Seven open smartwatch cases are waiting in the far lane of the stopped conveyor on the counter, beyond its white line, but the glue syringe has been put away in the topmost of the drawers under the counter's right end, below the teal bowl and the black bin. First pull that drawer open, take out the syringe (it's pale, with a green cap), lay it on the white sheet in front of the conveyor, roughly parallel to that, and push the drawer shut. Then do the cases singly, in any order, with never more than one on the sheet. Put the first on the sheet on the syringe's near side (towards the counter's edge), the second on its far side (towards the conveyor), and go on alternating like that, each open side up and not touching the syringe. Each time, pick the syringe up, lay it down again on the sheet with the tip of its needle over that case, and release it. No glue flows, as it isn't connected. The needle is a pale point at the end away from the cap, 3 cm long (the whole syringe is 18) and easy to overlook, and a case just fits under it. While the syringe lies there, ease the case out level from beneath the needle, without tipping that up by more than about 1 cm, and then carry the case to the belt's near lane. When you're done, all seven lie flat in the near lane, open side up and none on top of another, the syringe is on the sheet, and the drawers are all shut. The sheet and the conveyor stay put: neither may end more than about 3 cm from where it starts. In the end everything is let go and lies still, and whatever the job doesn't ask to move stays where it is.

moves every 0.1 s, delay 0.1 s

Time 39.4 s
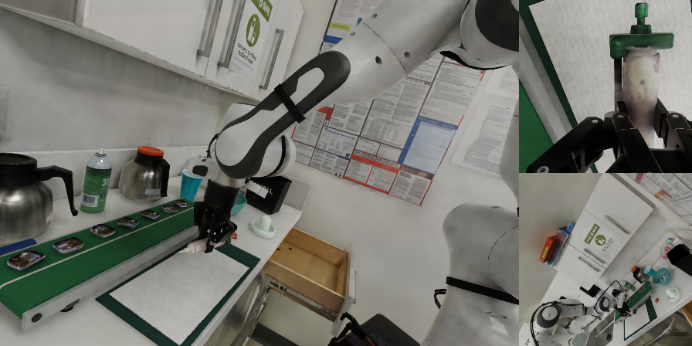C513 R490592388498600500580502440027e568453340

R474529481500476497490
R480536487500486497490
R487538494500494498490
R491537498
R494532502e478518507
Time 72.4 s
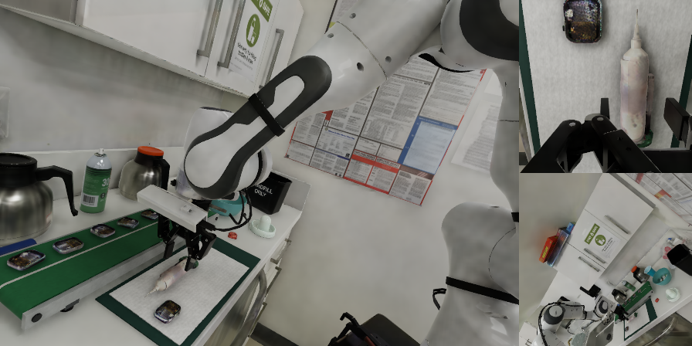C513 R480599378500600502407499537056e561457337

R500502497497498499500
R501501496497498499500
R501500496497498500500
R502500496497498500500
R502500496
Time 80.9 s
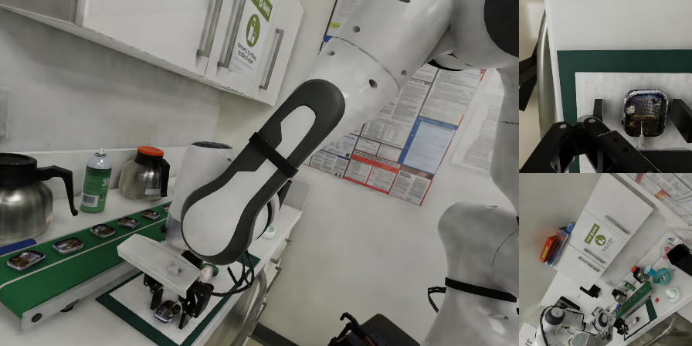C513 R486611353500600499408501538067e558459331

R498498504500500500494
R494495506500500500494
R495496505500500500460
R498497504500500499460
R500498503500500499460
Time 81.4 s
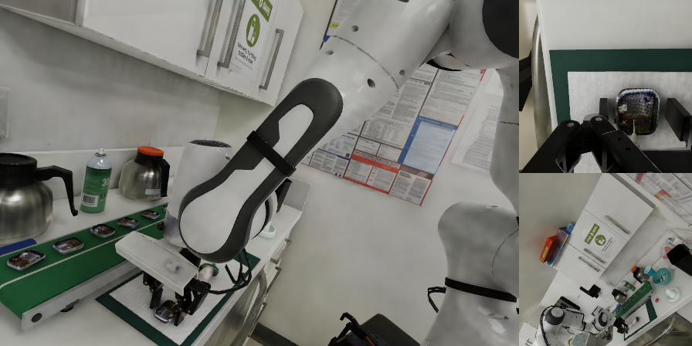C513 R484611354500600500408500538058e557459330

R502500502500500499460
R502501502500500499461
R503501502500500499461
R500498497500500499461
R498494492
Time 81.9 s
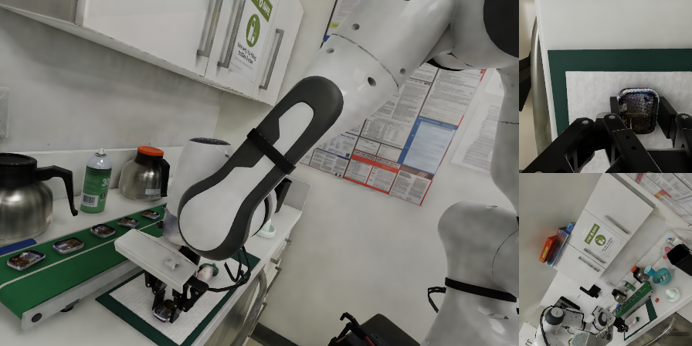C513 R484610354499600500408500539039e558459331

R494494482
R490495472
R487485470
R485475472
R484455489
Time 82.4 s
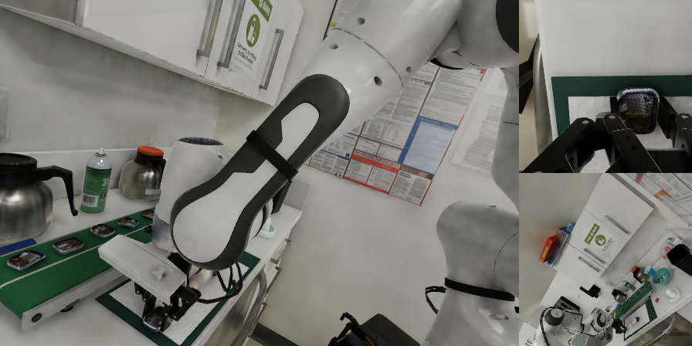C513 R481610347500600501408499538039e558459328

R483438505
R489443538
R496455563
R502471581
R505483589497497499490
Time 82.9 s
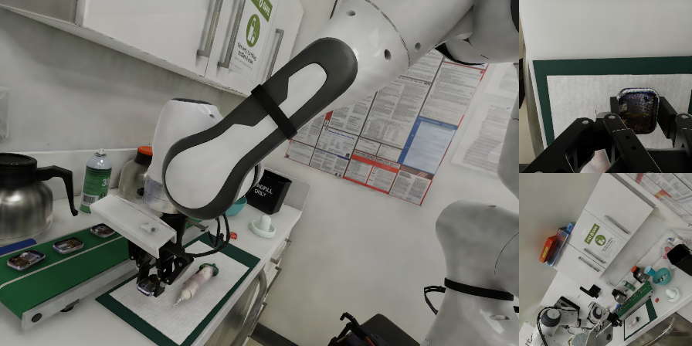C513 R474597353500600502408499540039e562456329

R504489589497497499490
R500492587497497499490
R496494585497497500490
R493495584496497500490
R492495584496497500490
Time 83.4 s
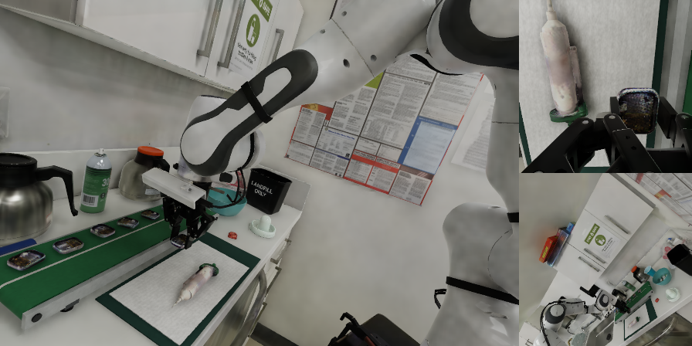C513 R477593393501600503408500540039e558459341

R492495585496497500490
R491495586496497501490
R490495587496497501490
R489496579496497502490
R488496572496497502490
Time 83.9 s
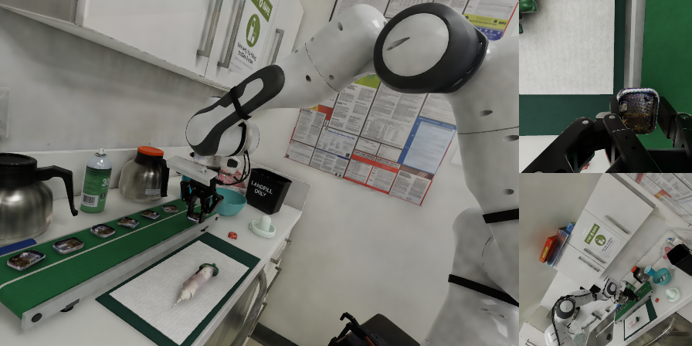C513 R477593427502600503408501539039e552468353

R488500555496497502490
R487504542496497502490
R487508526495497502490
R488511515495497503490
R489510506495497503490
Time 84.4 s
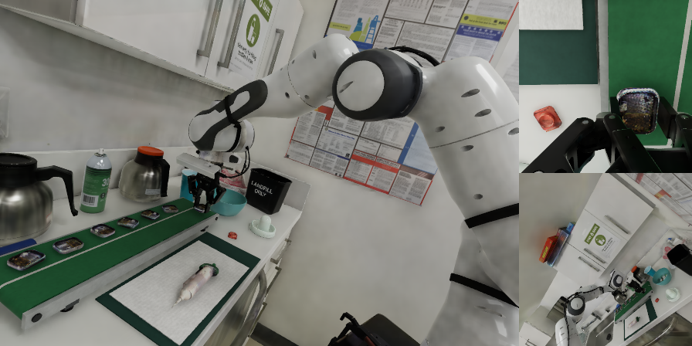C513 R477595447504600503408502539039e547479363

R490507501495497503490
R491503499496498504490
R492500498496498504490
R493501497496498504490
R493503497496498504490
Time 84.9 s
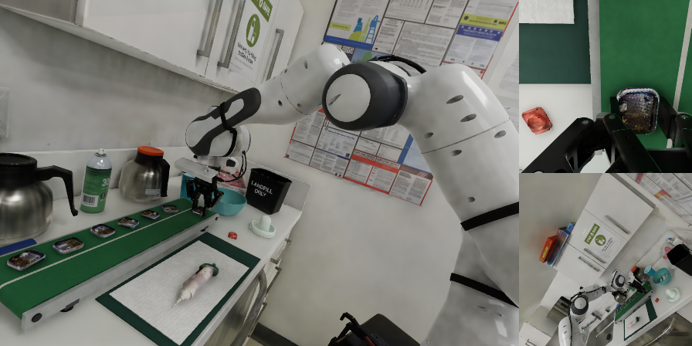C513 R476599449504600503408503538039e545483365

R493504497496498504490
R493506497496498504490
R493506497496498504490
R493506497496498504490
R493506497496498504490
R493506497496498504490
R493506497496498504490
R493506497496498504490
R493506497496498504490
R493506497496498504490
R495502498496498504517
R497498499496498504517
R497490499496498504517
R496483499496498504510
R489475496496491504511
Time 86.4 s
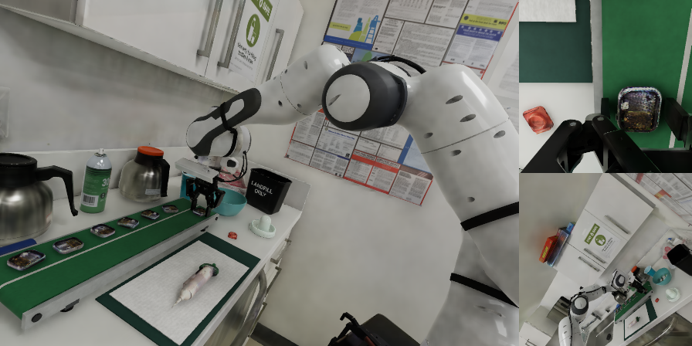C513 R476599449504600503408503538056e545483365

R485469493496484504510
R480472488495471503510
R477478485495462502500
R474484484495455502500
R472489485496452501500
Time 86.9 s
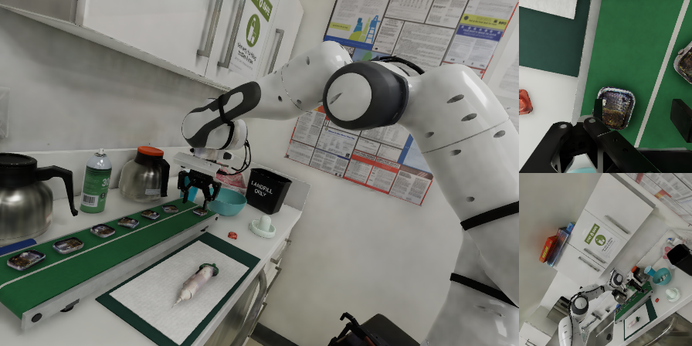C513 R470594447502600503401502512067e545483366

R471492487496451501500
R470494489497451501500
R471496491497454501500
R473496492497457501500
R479494495497466501500
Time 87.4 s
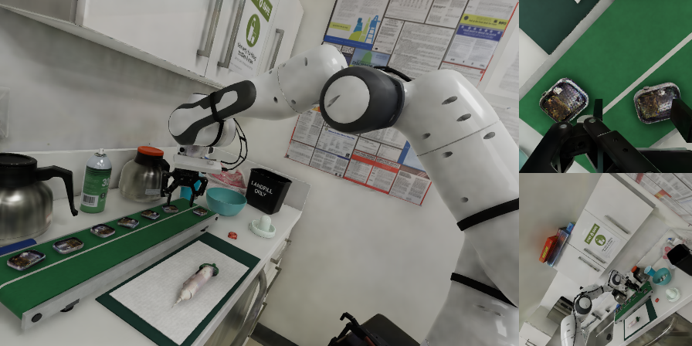C513 R459595441502600502411502455067e544487367

R484493498497475501500
R491491501497484501500
R495490502497490501500
R498490502498494501500
R499490502498496501500
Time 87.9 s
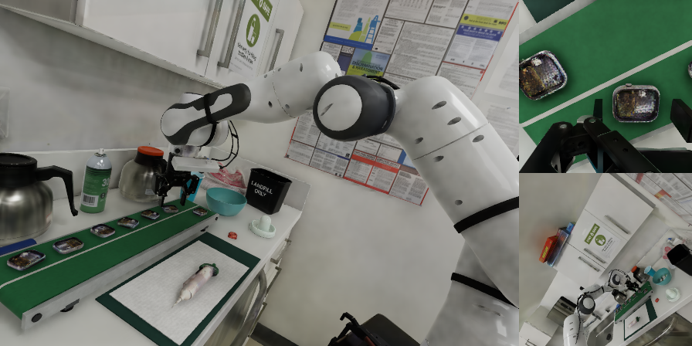C513 R454596440502600501424502435067e543490369

R499490501498496501500
R499490500497497501500
R499491501498497501500
R500493500
R500496499
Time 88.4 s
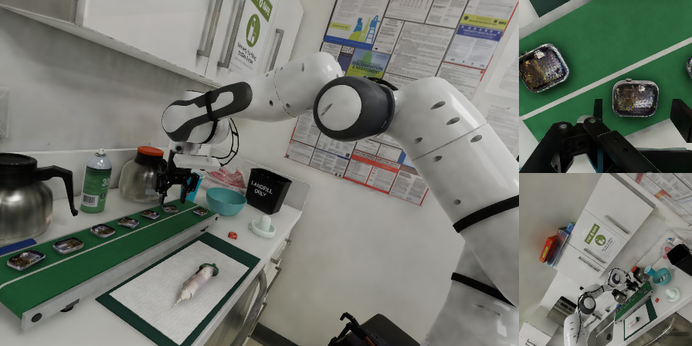C513 R454594441501600500426501433067e543491370

R501498498
R501499497
R501499498
R502499499
R502498499
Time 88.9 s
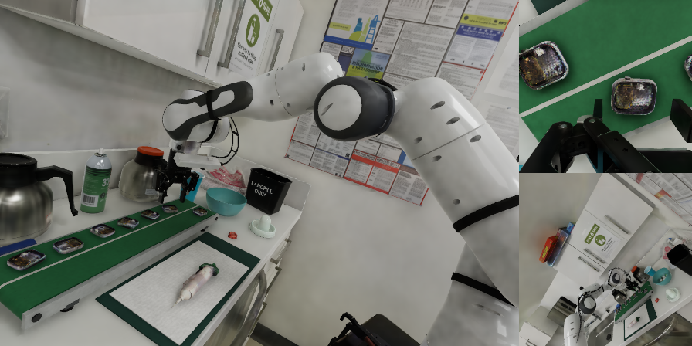C513 R454593441500600500427500432067e543491370

R502498499
R502499499
R502499499
R502500499
R502501499
R502501499
R502501499
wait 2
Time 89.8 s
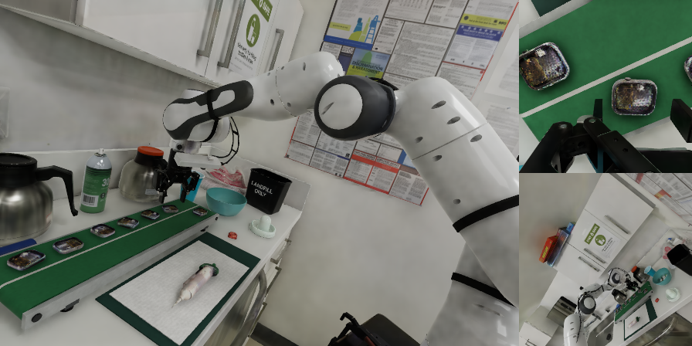C513 R454593441501600499427500432067e544490370

hold
hold
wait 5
R499505502
R499510502
R498516502500501500500
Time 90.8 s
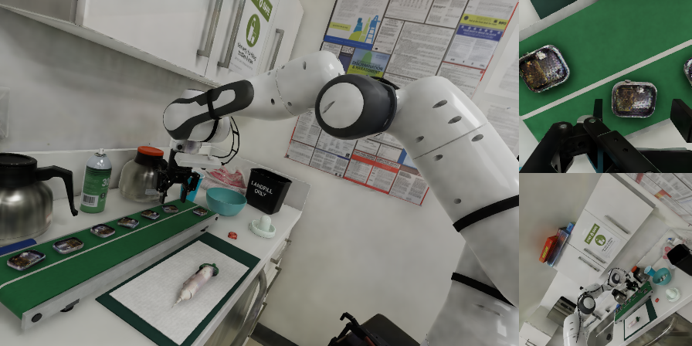C513 R454593440501600499427500432067e544490370

R496520502
R495521503501502501500
R494521504
R493518503
R493514503
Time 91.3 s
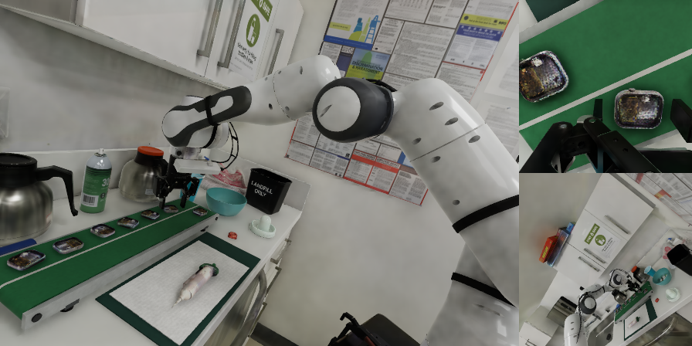C513 R455598440502600499426501432067e543491370

R493511503
R493509503
R493508503500502501460
R493508503500502501460
R493507503500502501460
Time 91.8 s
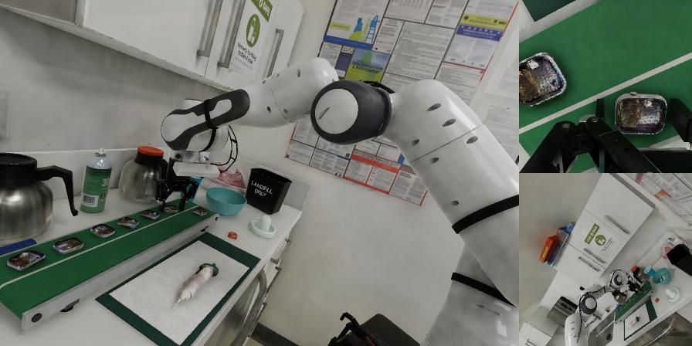C513 R455600440502600499426501432058e543492370

R494508504500502501460
R497503506500502501460
R497496506500502501460
R499481499500502501460
R500466490
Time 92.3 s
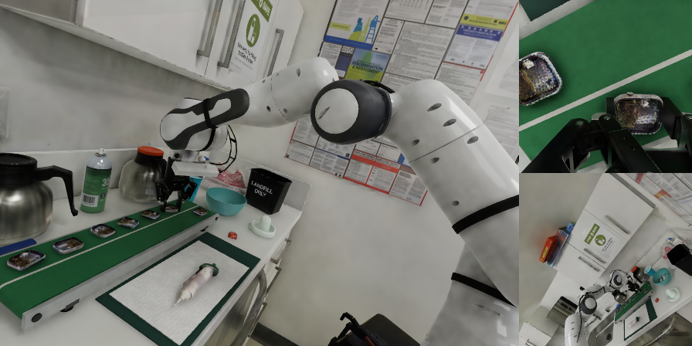C513 R454599439501600500426501433046e543491369

R505467466500513501490
R512475443499525500490
R520487422499532499490
R525496411499534500490
R529499406499535501490
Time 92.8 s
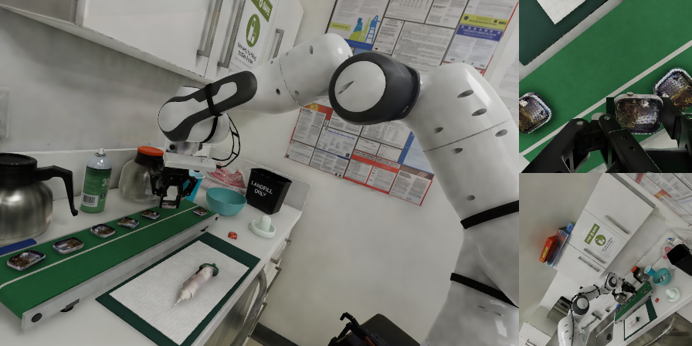C513 R455592427502600501413502450046e545481361

R532499406499536502490
R533498407499536502490
R532497408498537502490
R531496409498537503490
R529496411499536503490
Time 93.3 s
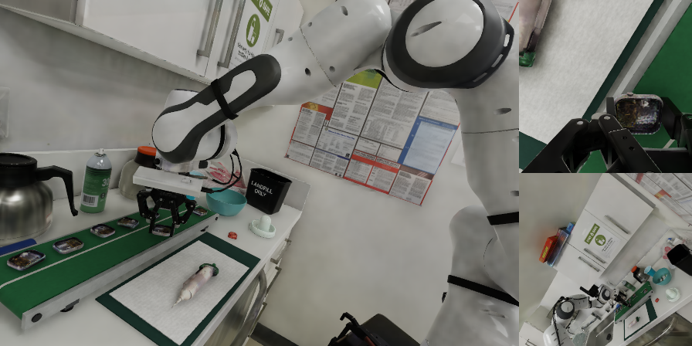C513 R463594396503600501401503488046e550467346

R526499419499536503490
R523502427499536503490
R517514446499526503490
R511524461498516502490
R505528479498509502490
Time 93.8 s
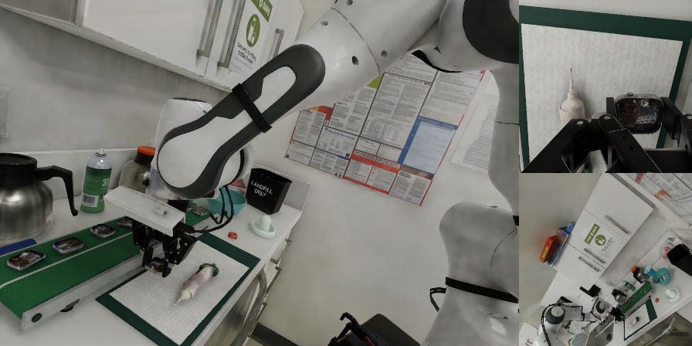C513 R473598365502600501405502531046e557459334

R500528491499505502490
R494525496499504502490
R491523497499503502490
R490518497498502502490
R489515497498502502490
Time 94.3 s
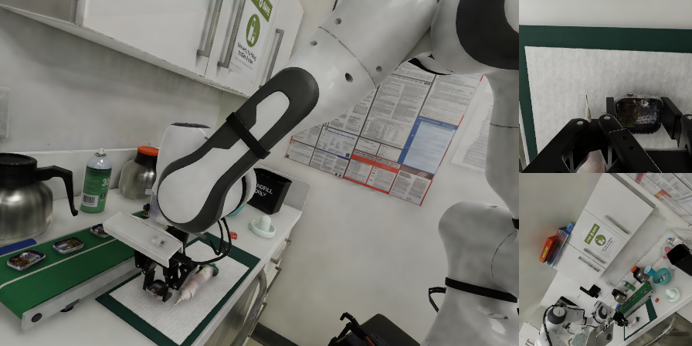C513 R476608362503600501407502536046e554461332

R488510498498501502490
R488507498498501502490
R487505498498501502490
R487505498
R487505498
R487505498
R487505498
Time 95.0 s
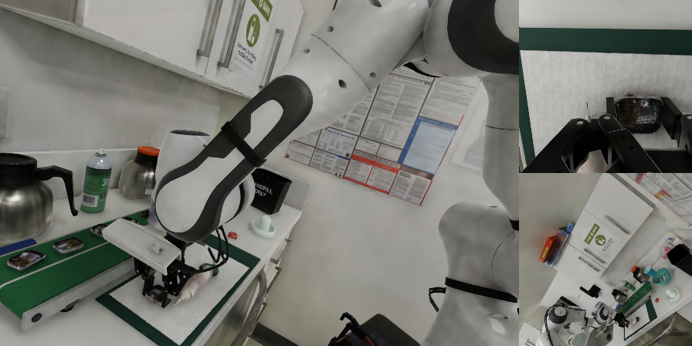C513 R476610362502600501407502537046e553463332

R489505499
R491505499
R494505500
R497504500
R498504500
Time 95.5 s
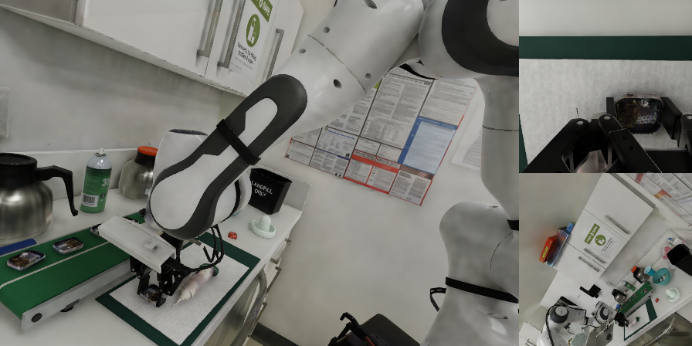C513 R474610361501600500408501538046e552463332

R498504500
R499500500500498500517
R499496500500498500517
R499491500500498500517
R500485500500499500511
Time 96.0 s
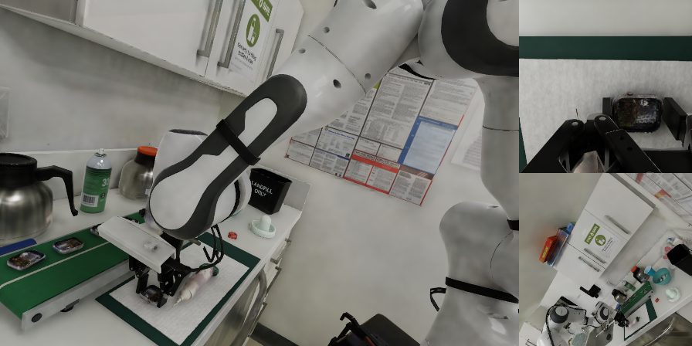C513 R474610361501600500407501538057e552463332

R505471503
R511458506
R532459519500499499495
R554466529500500498495
R566477532
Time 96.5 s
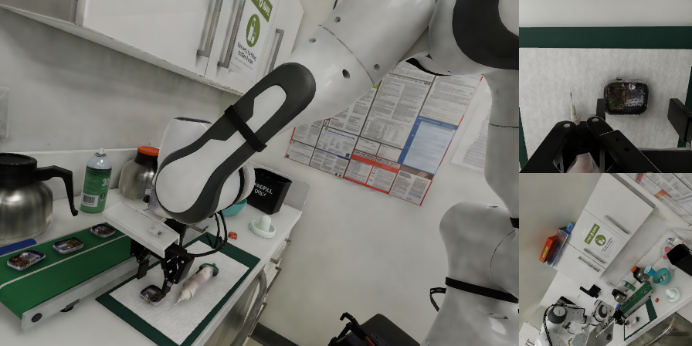C513 R474604365499600500408499538060e556461333

R569484529
R555487520
R541488512
R526489503
R516489499
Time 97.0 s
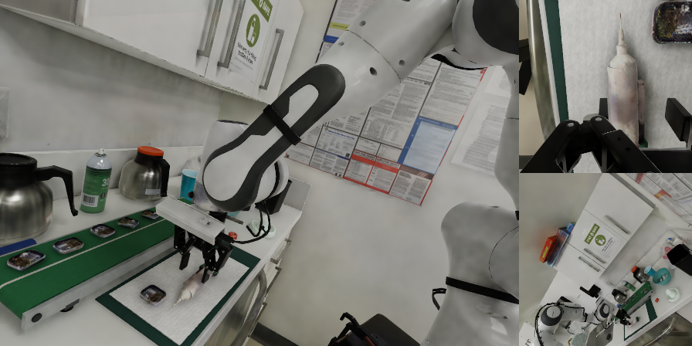C513 R491602376501600500408501540058e564455337

R511490498
R509490498
R509491499
R509491499
R508491499
